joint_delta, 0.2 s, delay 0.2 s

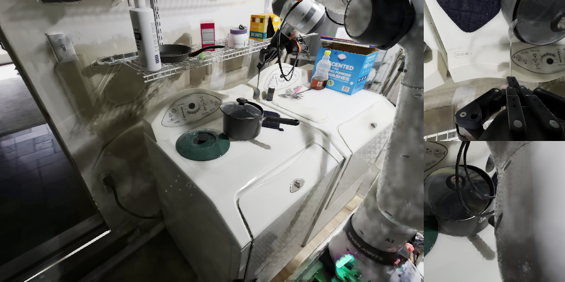R joints 9 14 -40 -99 42 125 -49, 669 -242 278, 50 21 -84, -8 98 20, 3. Camera 2 512 570, 66 -47 -59, -59 -81 -1

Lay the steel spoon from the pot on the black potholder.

R411582499585588370641497
